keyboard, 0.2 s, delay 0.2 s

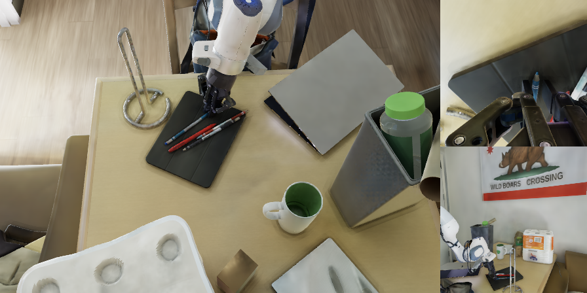R -32 947 602, -26 94 -22, 64 0 -77, 19. Camera 974, 0 89 46, 100 0 0

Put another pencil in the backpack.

> r4 x19
